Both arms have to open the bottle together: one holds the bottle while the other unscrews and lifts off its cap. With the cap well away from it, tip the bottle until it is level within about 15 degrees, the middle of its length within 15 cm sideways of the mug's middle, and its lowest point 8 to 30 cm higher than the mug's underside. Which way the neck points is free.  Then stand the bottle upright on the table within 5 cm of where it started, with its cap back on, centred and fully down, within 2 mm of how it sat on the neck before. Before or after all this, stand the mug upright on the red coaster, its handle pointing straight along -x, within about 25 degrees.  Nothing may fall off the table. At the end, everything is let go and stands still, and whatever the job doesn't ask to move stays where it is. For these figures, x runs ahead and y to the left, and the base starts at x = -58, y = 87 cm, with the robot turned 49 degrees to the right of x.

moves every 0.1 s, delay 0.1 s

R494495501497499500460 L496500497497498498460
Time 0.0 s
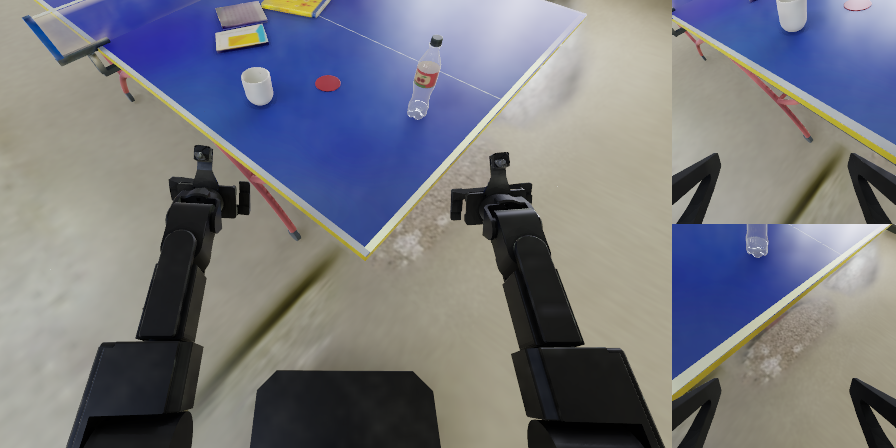C559 R577632349512556582598483497099e581606232 L436629352489554584599515503099e432606234

R489491501494497500460 L490501493494495497460
R478477505493495500467 L485498490492493496460
R472467509492494500488 L482496488490491494479
R477468511497494500500 L486495492494493496500
R476470509496494500500 L487493494495493495500
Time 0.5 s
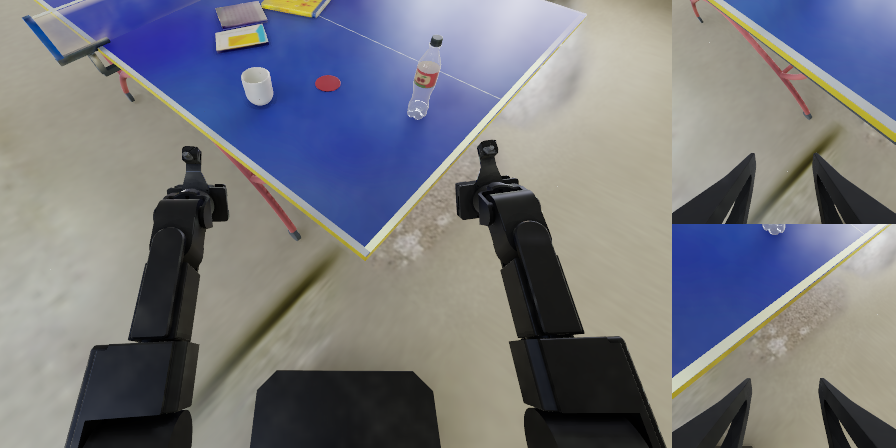C559 R570628348508568573598483506051e580605237 L431631346486567573599510510044e432607234

R474475504490494500500 L487495491491491493500
R475472509494495501500 L487492496494492495500
R474469511495495501500 L488491497495493495500
R472473505490495500500 L487494492492491494500
R474474507493496500500 L488495494494492495500
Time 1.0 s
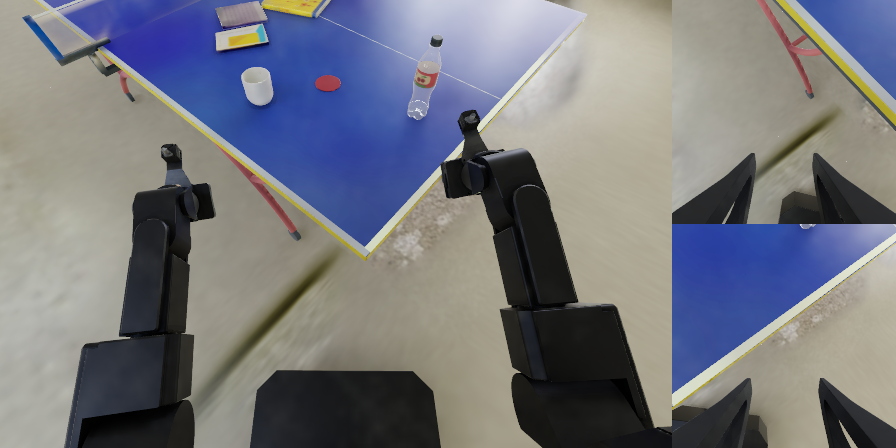C559 R559619349502581559597485517051e578604247 L425631340484580558597504522044e433606235

R471471509494496501500 L489493496494493495500
R471474504490497501500 L488495492492492494500
R472474507493497501500 L487494494494492495500
R471475508492498501500 L486494494493492495500
R472479504488500501500 L484495492491492494500
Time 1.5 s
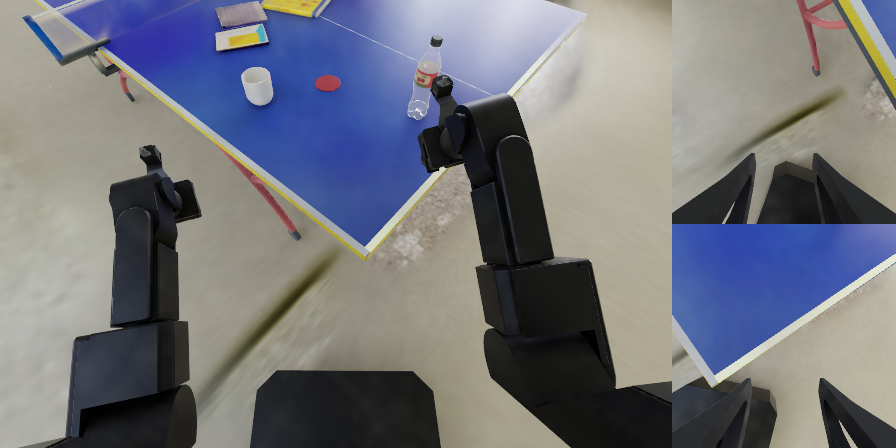C559 R543607351493588546597495525051e574597263 L420631335485590542594499534044e433606238

R497485503487499488500e583393584 L483495495493492496500
R496485503485502489500e543393578 L482497493493492496500
R484484503485502491500 L479498489490491495500
R485483507492501492500 L477499492491492497500
R482485506491503497500 L476498493492492498500
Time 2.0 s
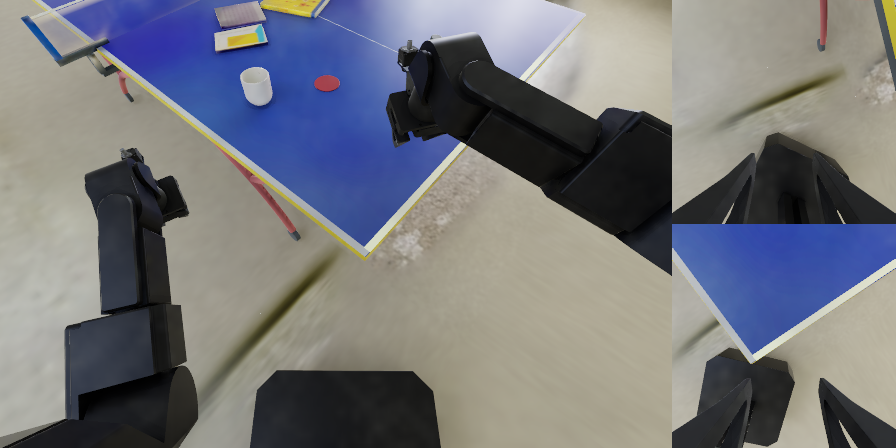C559 R531597352496596526597497525051e595558296 L418629331495596527587491548044e429603243

R480489502489503498500 L466499485487497505500
R483482509493503497500 L468500485488497505500e438453511
R490486508496503498500e485467516 L492499498495497499500
R494492506496503498500e487475511 L490499497495499502500
R496494503495503498500 L487500495495495499500
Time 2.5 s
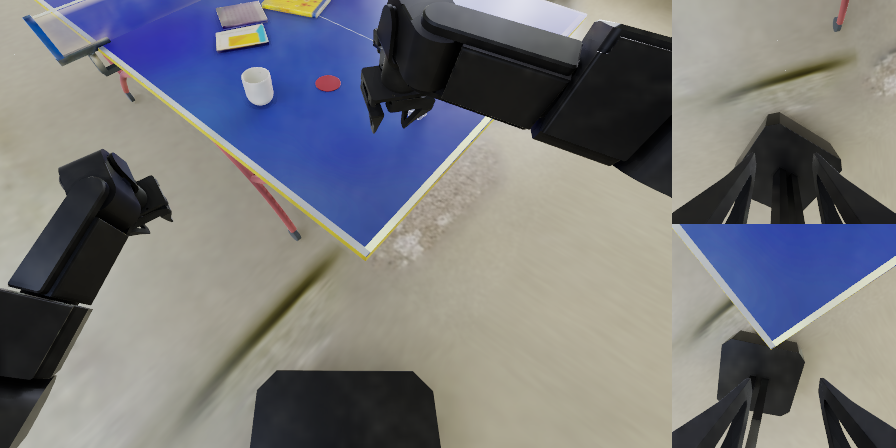C559 R522591352497599510598500522051e586540307 L411629325498599511583496556044e397585247

R493491506496503498500 L481497497495496501500
R492491505497502499500 L483497497496496501500e482479507
R495493505498502499500e490478507 L485498498497497501500
R498494504497502499500e492477506 L486498498497498501500
R502493507500502497500 L488498499498497501500e489485506
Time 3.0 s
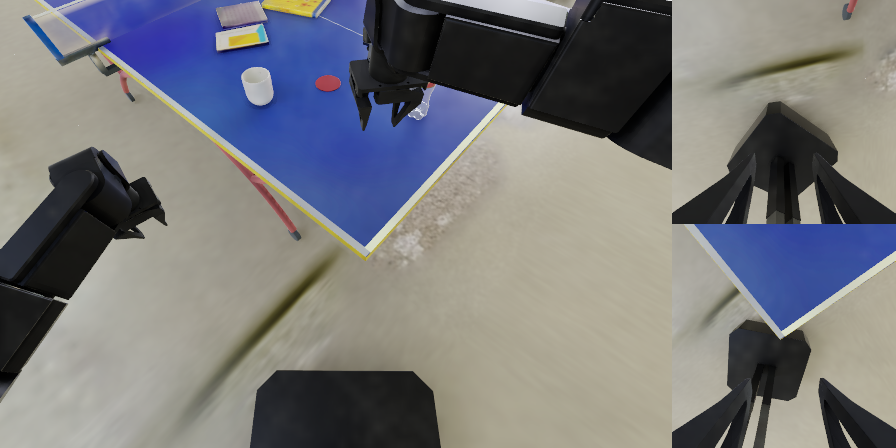C559 R518589352498600502598502519051e581533310 L409629323501600504580497560044e391579249

R498494504499502499500 L488498499498497501500e486481507
R497496502498501499500 L483495499498498503500
R497495503498502499500e491479504 L486496500498498502500
R499495504e493479504 L490499500
R505493508502501497500 L490499500e493490503
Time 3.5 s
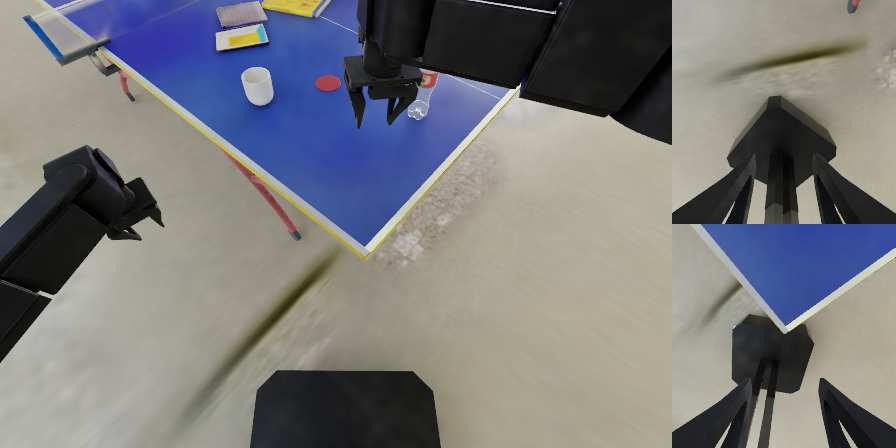C559 R515588352498600498598502518051e578528311 L408629322502600500578498562044e388574251

R503498504 L490498501e493491502
R502499503 L487496501500499503500
R502499502 L490496502
L493498501
L494498501
